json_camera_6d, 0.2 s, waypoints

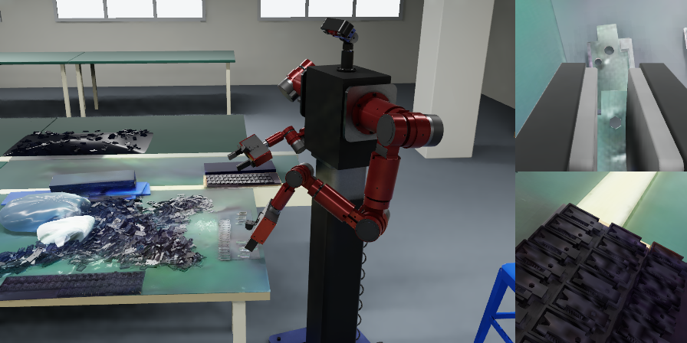R -97 -42 2332, -85 50 -17, -46 -55 69, 78. L -22 236 1716, -49 79 38, 17 -34 93, 8. Camera 855, 0 -94 -34
{"right": {"position": [-0.097, -0.042, 2.332], "rotation": [-0.249, -0.671, -0.699, -0.463, -0.551, 0.694], "gripper": 0.078}, "left": {"position": [-0.022, 0.236, 1.716], "rotation": [-0.854, -0.520, -0.030, 0.172, -0.336, 0.926], "gripper": 0.008}}

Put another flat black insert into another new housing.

{"right": {"position": [-0.097, -0.042, 2.332], "rotation": [-0.249, -0.671, -0.699, -0.463, -0.551, 0.694], "gripper": 0.078}, "left": {"position": [-0.042, 0.248, 1.723], "rotation": [-0.863, -0.497, -0.092, 0.096, -0.339, 0.936], "gripper": 0.007}}
